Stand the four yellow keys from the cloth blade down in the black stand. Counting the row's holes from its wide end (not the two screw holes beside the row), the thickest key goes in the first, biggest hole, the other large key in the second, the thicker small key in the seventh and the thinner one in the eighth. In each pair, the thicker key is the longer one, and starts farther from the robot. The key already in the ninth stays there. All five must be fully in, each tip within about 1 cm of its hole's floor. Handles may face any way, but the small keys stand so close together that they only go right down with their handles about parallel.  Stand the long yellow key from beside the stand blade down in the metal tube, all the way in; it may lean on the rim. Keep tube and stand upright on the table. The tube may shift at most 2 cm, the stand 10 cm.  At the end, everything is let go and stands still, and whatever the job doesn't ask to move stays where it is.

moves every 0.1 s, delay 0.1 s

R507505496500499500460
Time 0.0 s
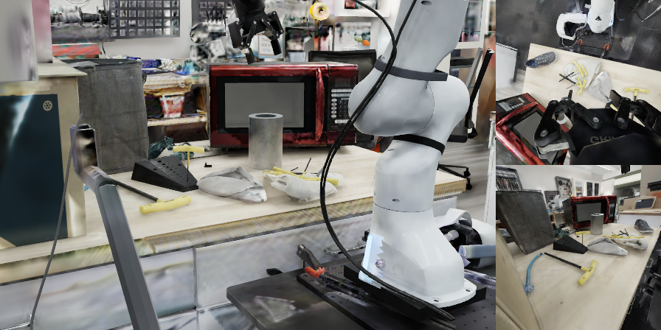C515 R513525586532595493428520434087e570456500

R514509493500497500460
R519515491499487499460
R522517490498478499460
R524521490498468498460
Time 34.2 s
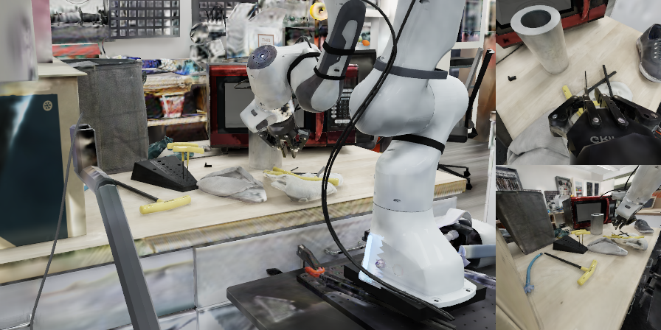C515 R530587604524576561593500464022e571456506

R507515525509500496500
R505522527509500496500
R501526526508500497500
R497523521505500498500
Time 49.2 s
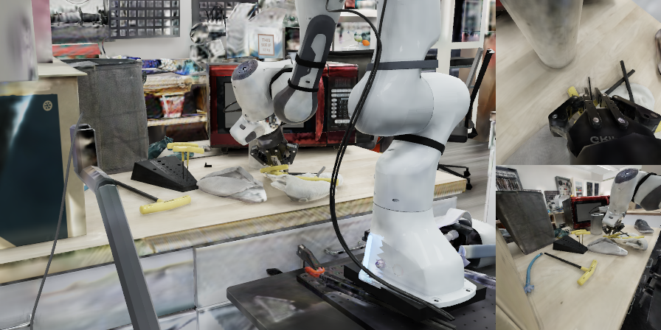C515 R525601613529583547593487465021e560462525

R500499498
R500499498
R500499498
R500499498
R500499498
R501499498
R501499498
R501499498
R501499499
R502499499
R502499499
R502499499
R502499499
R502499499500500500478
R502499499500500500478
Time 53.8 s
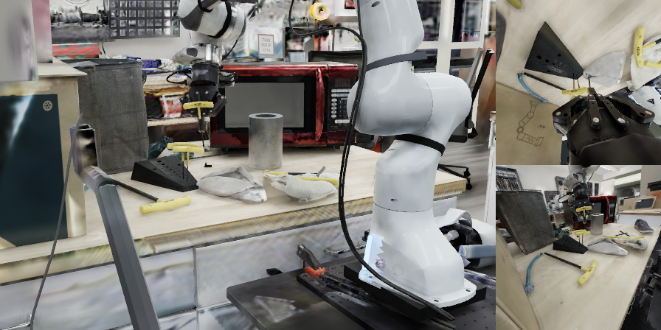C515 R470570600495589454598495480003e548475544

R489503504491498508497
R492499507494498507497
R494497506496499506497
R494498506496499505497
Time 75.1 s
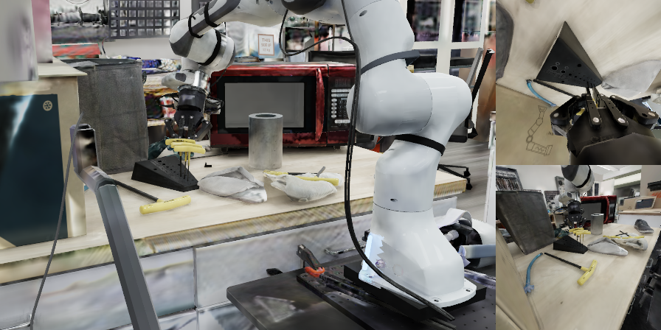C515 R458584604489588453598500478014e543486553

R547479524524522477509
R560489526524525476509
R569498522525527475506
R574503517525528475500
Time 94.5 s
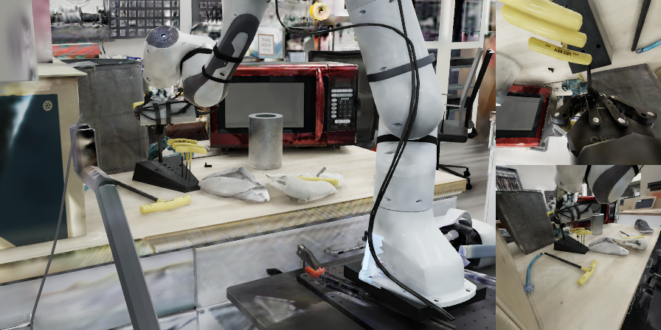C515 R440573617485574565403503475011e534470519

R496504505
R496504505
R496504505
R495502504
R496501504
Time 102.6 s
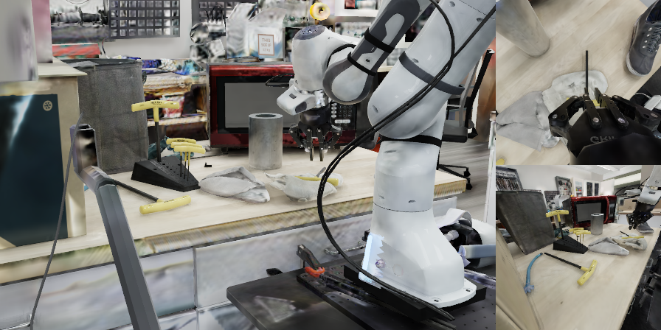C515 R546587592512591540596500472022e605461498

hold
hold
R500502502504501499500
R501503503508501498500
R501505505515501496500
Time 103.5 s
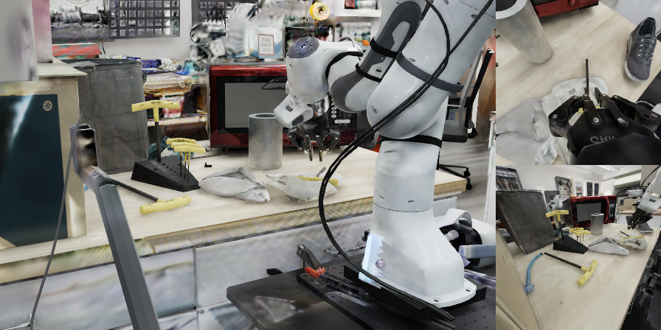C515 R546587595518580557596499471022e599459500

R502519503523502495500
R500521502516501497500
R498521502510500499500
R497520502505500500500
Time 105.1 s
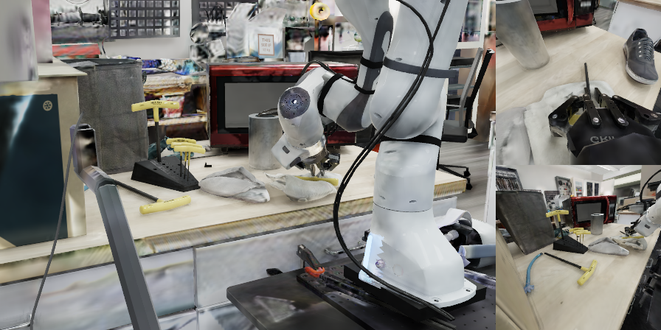C515 R548598598526563574595498469022e576457511

R498506496
R499505496
R501505496
R501505496
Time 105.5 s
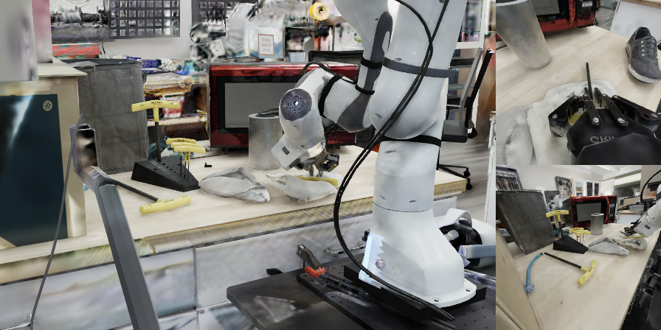C515 R547598598524562575595500470022e576457512

R501504496
R501504496
R501504496498500501478
R501504496498500501478
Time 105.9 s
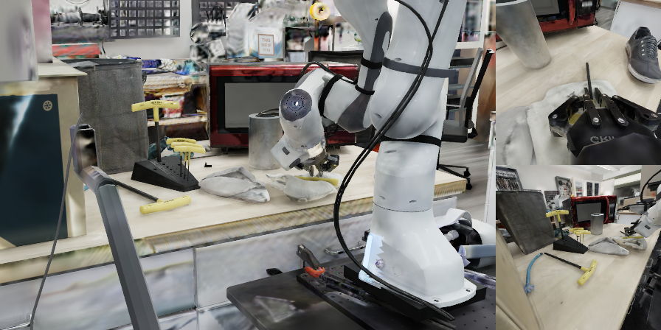C515 R547598598524562575595500470020e575457512

R501504496498500501482
R501503497499501500492
R501503497499501500492
R501503497499500500492
R502503497
R502503497
R502503497
R502503497
R502503497
R502503497
R502503497
R502503497
R502503497
R502503497
R502503497
R502503497
R502494497
R502485497
R498479497499505505492
R495473497499510509492
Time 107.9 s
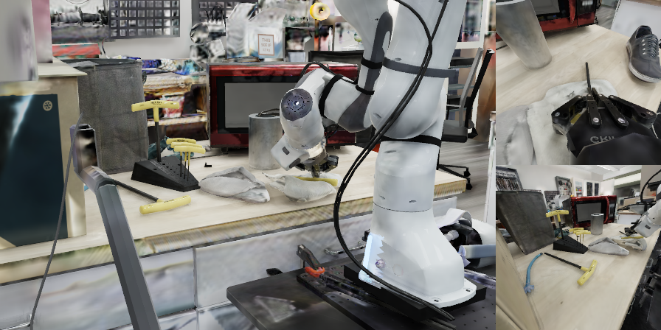C515 R547598598523563574595501469008e576457511

R484464499500517516492
R474457502500522520492
R460451505500525525492
R450449507501527527492
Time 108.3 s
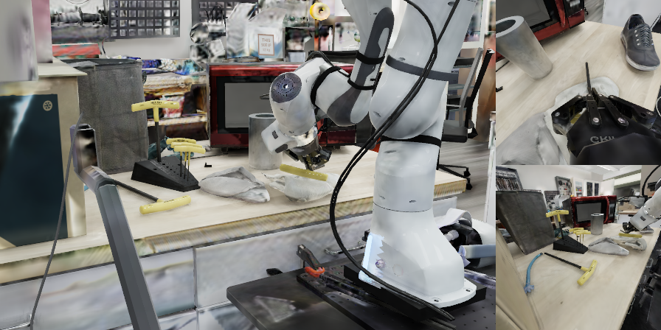C515 R541592597525568569587516453008e581456508

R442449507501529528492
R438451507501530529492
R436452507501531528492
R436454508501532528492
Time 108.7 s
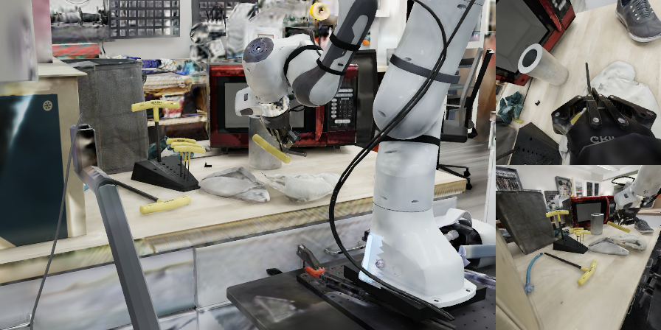C515 R523579599521575562561539432004e583456506

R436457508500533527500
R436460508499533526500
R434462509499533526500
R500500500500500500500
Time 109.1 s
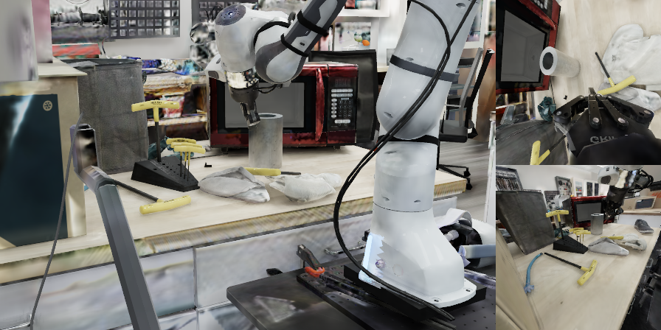C515 R502567601514581557522553418000e579456507

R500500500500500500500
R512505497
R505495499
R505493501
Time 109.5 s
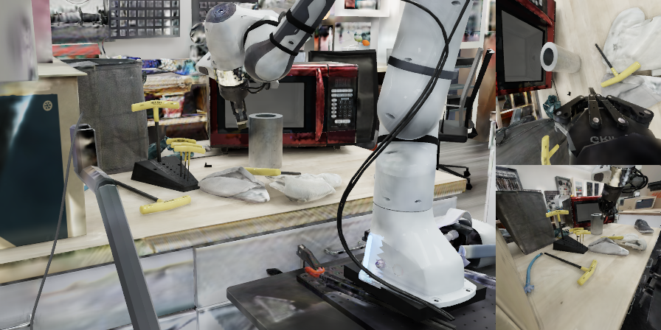C515 R498567601514581557518555418000e575456508

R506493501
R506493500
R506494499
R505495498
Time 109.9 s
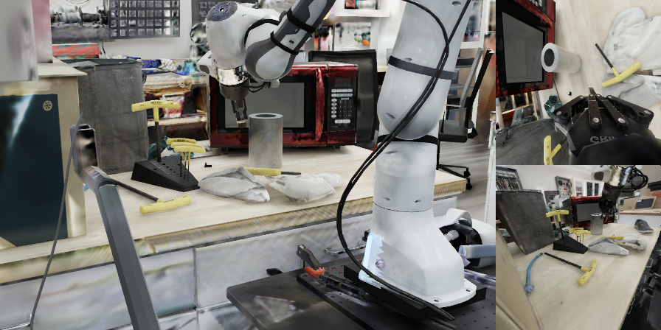C515 R498566602513581557516555418000e576456508

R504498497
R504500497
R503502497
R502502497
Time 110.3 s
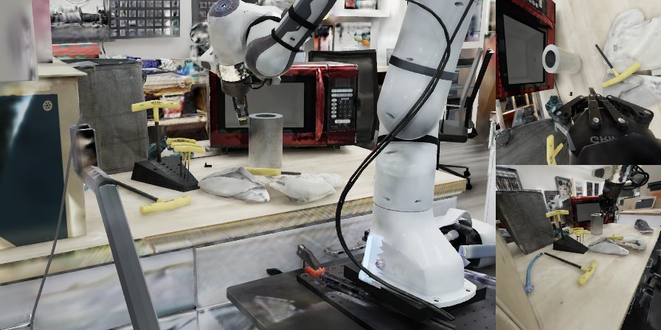C515 R499565602513581557516555418000e578456507

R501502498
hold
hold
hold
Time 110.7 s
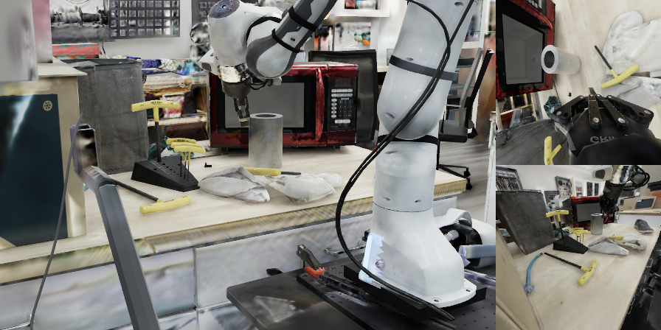C515 R499566601513582556517554418000e578456507

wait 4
R505502500499498497522
R510504500499497494522
R517509499497494489519
R521513499496491485509
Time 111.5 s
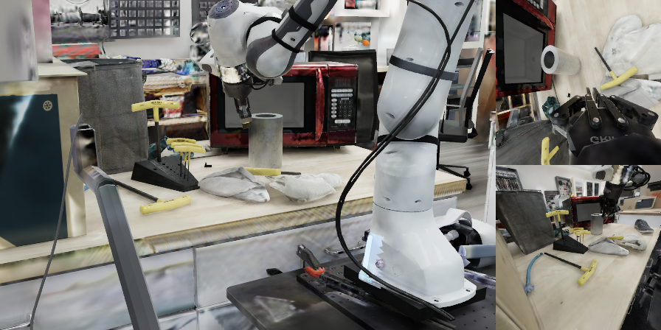C515 R501566601516581556521553418017e578456507

R523517499495489482500
R523519499495488480500
R521522500495488479500
R519525501495487478500
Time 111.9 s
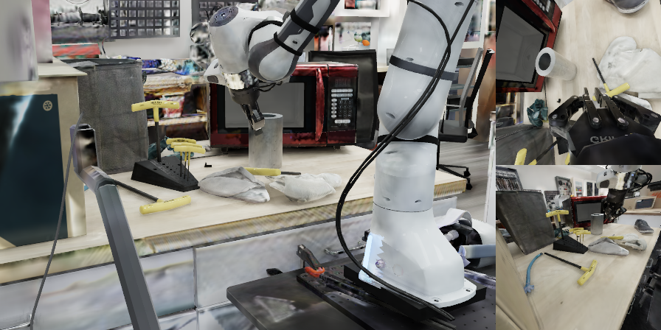C515 R508570600524581554538543418022e577456508

R518527503496487477500
R518529505496487477500
R518532507497486477500
R517535508497486477500
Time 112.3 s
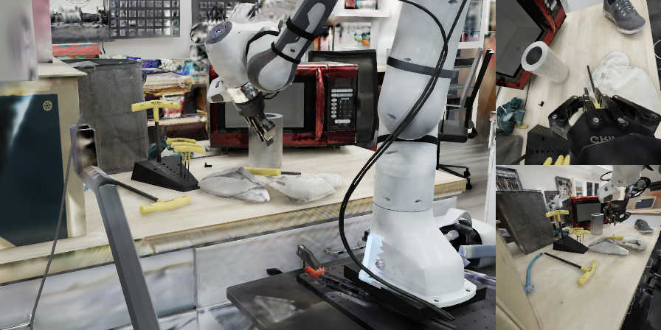C515 R515577598535578552555527421022e572457509

R514537509498489482500
R509536509500493488500
R505530510501495493500
R499526510502496497500
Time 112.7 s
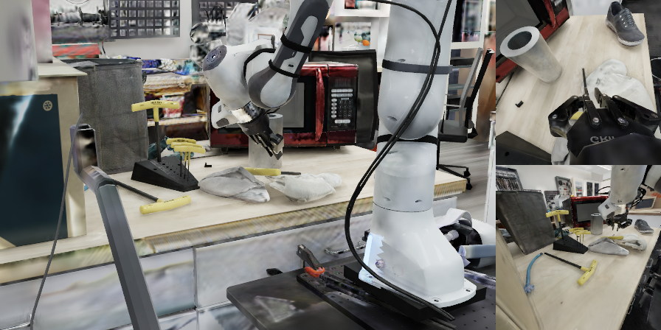C515 R520586598543574552566514426022e564458512

R496523511502497499500
R494518510503498501500
R493517511503499501500
R492516511503499502500
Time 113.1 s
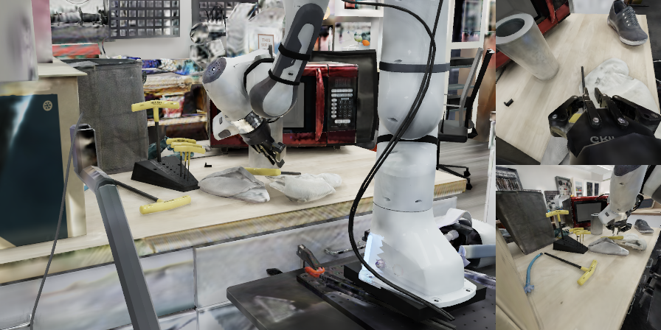C515 R521591598545573552568510427022e559459513

R492516511503500502500
R492514511503500502500
R492514511504500502500
R492515511504500502500
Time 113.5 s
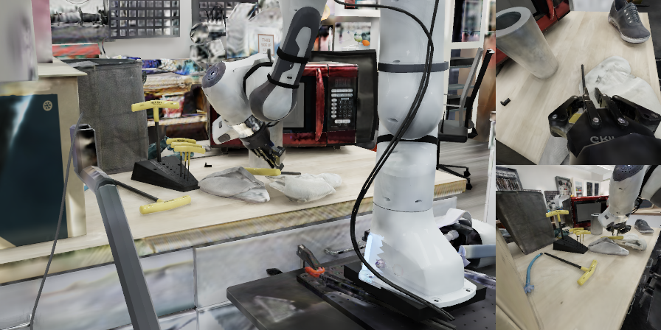C515 R521594598545573552568510427022e556459514

R492516511504499502500
R492514511503499502500
R493512511503499502500
R493511510503500503500
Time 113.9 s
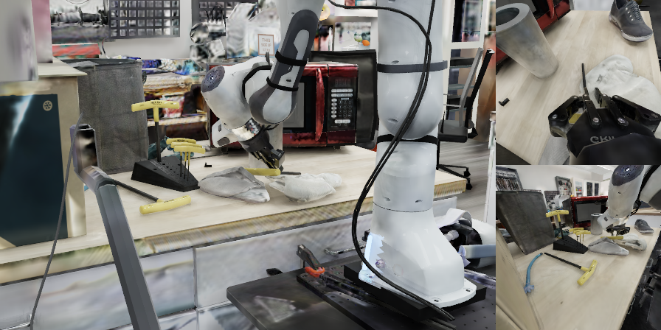C515 R521595598545572553568510428022e554460515

R493511509503500503500
R494511509503499503500
R494511509502499502500
R495510507
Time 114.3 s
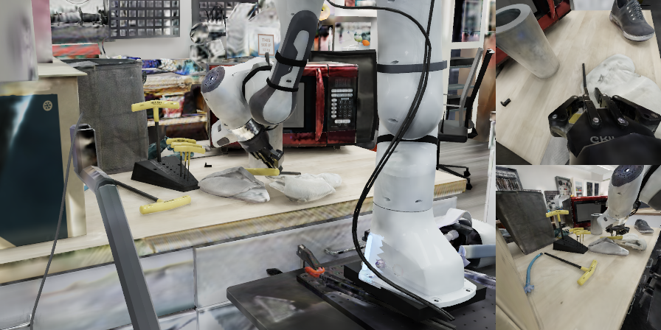C515 R520596599544572554568512428022e554460515

R496510504
R497509502
R498509501
R498508500
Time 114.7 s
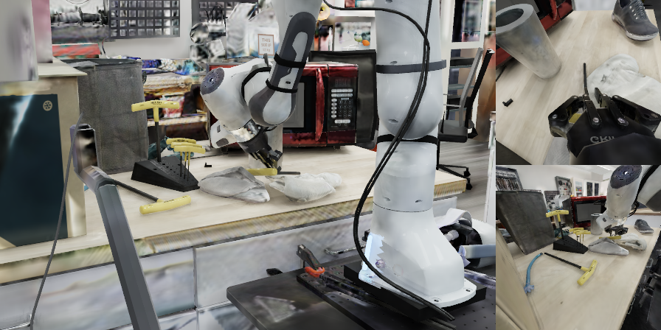C515 R519596601544572554568513428022e553461516

R498508500
R499504500
R499500500
R499497501
R500494501500501501500
R499494505501502501500
R498494508501504500500
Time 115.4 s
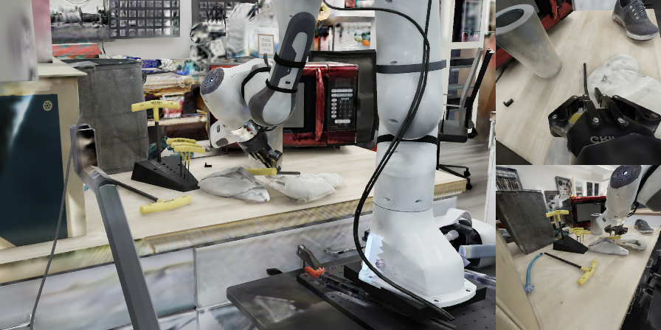C515 R519596601544572555568513428022e552461516

R498497508501504500500
R499500507501505500500
R500504504500504500500
R500506502500504500500
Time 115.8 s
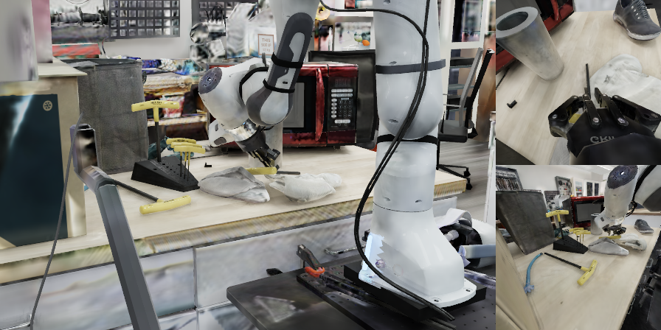C515 R518596603544571555567514428022e551461516

R499505501500503500500
R498505500499503500500
R498505500
R498503499
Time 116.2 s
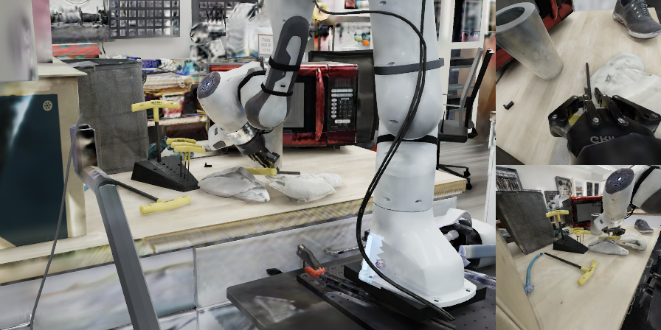C515 R518598603545571555567514427022e548462517

R498502499
R498500499
R498500498
R498499498
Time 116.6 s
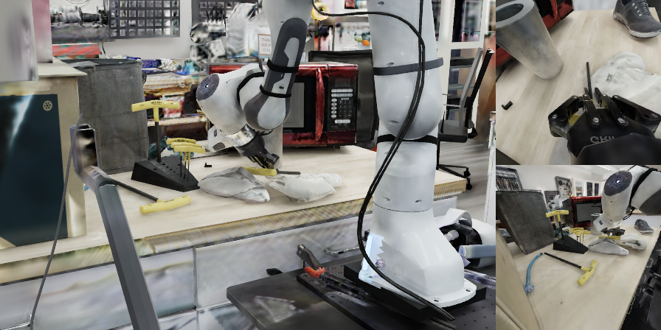C515 R518599603546570554567513427022e547463517

R498499498
R499499498
hold
hold
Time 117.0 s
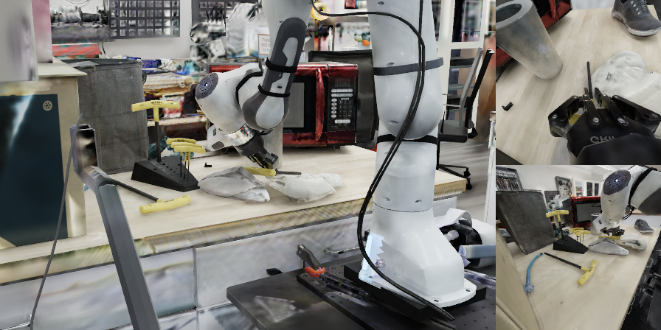C515 R518599603546571553565514425022e547463517

hold
hold
hold
R501499500500500499478
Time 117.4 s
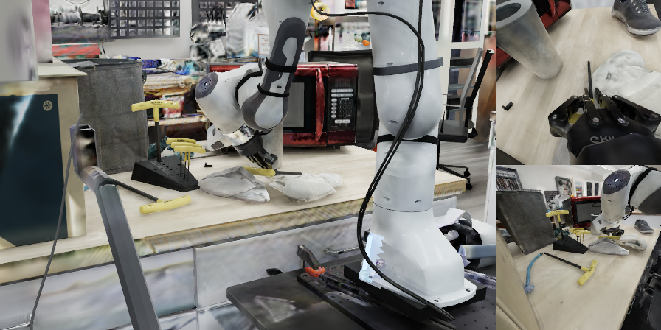C515 R517599603546571553565514425022e547463517

R501500500500500499478
R501499500500500499481
R502499500500500499490
R502500500500500499490
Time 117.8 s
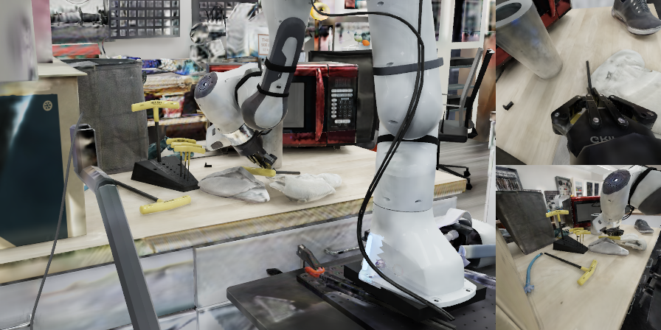C515 R517599603546571553565514425010e547463517

R502500500500500499490
hold
hold
hold
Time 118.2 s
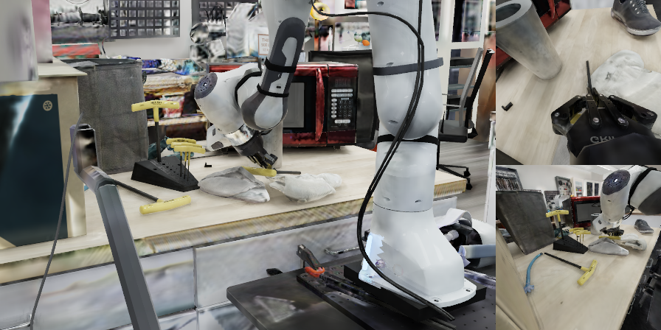C515 R518599603546571553565514425010e547463517

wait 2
R500500500500499500514
R500500500500499500508
R500500500500500500508
hold
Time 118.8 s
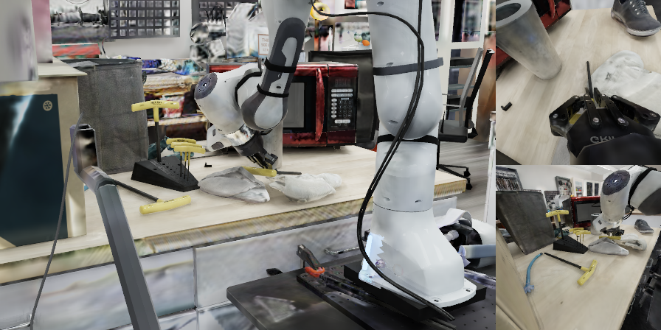C515 R518599603546571553565513425018e547463517

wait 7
R501500501
R502500503
R504500504
R506501505
R506501506
R506501506
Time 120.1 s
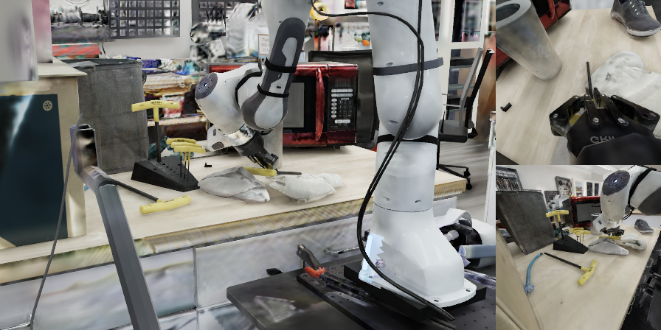C515 R518599603547571553565513425017e547463517

R504501505
R503501504
R502501504
R502501504
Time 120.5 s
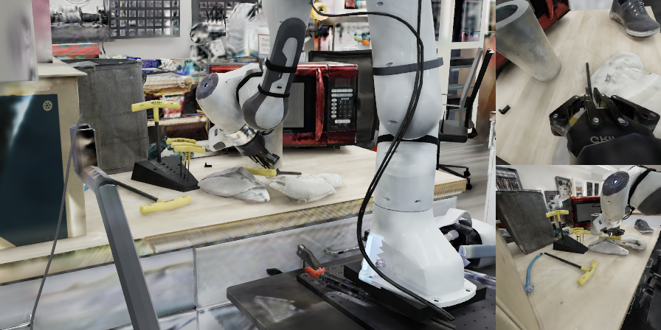C515 R519599604547571552564513424017e547463518

R501501504
R500501503
R499501502
hold
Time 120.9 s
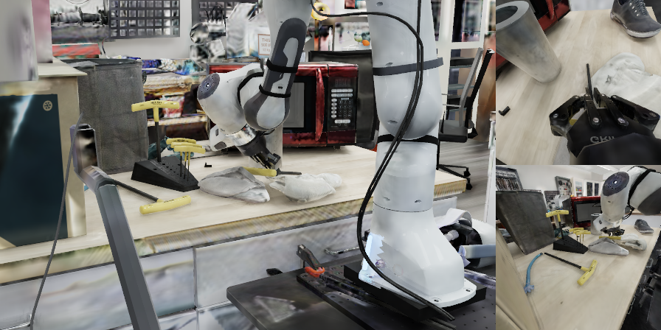C515 R520599605547571553564513425017e547463518

hold
hold
hold
hold
R501500499500500500482
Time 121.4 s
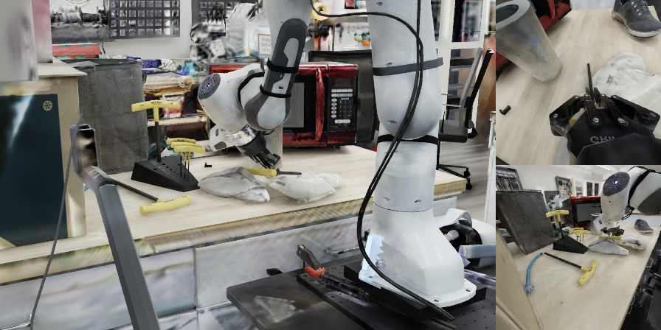C515 R519599605546571553565513425017e547463518

R501500499500500500482
R501500499500500500486
R501500499500500501490
R501500499500500501490
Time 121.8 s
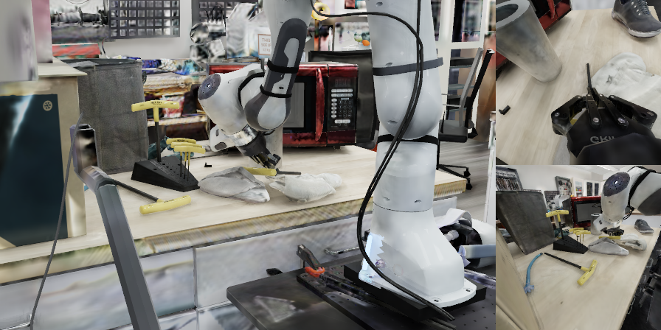C515 R520599605546571553565513425009e547463518

R501500499500500501490
hold
hold
hold
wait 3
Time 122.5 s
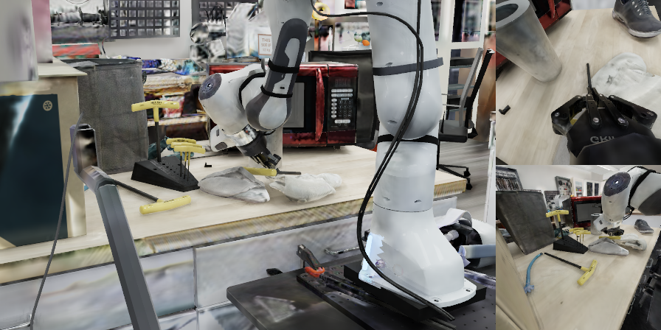C515 R520599605546571553565513426009e547463518

hold
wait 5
R499492499
R499485499
R498474500501503502491
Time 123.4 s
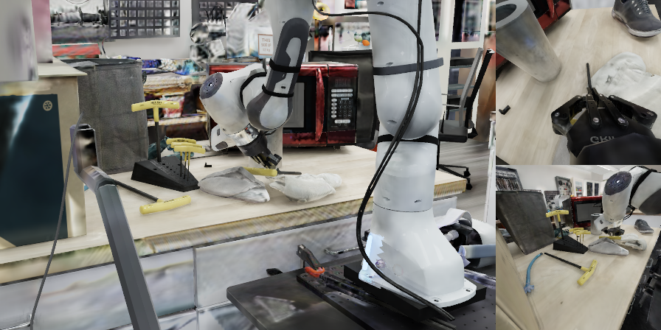C515 R520599604545572553565514425009e549463518

R497464500502505503491
R493452500503511507491
R488443499504516511491
R477437500505521516491
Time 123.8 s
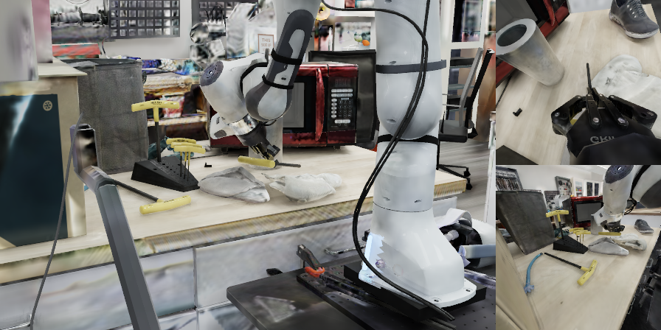C515 R519591605544573552560519422009e554460516

R466433500507524519490
R457435500507526520491
R452440500507527520491
R448446501507528520491
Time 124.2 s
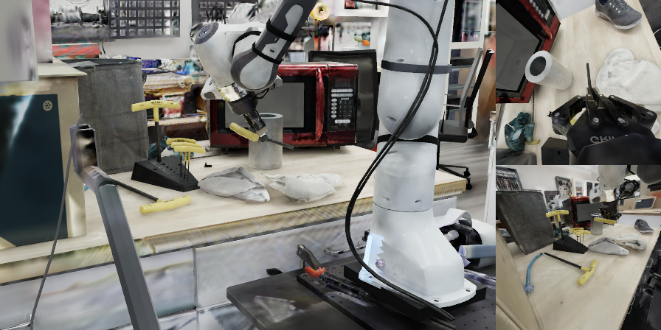C515 R510574606539579548535535413009e563458512

R446451502507528520490
R444456502507528520491
R442459502507528520491
R440463503506529520491
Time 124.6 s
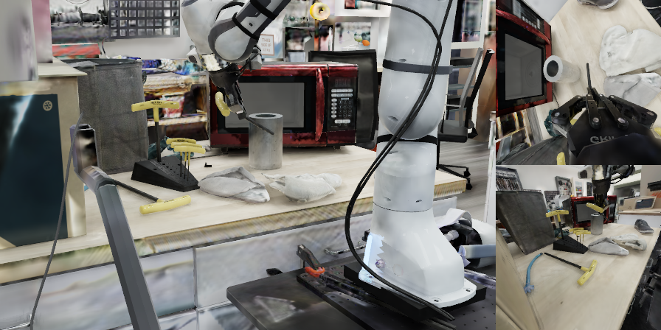C515 R496560607531584544500547412009e564457511

R439467504506529520491
R437471505506529519490
R436474505506528519491
R435476504506528519490
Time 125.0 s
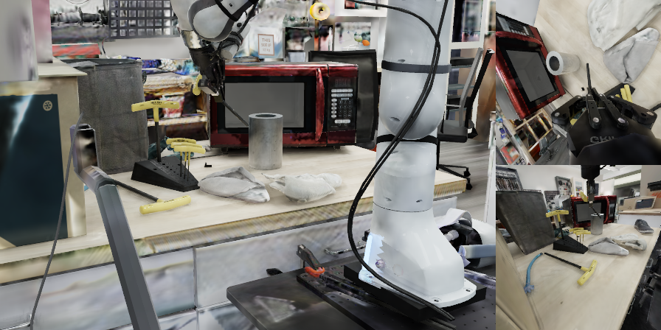C515 R481549609522587543464549420009e560458511

R435478504505528520491
R435481504505528520491
R434483505506528521491
R434487505506527521491
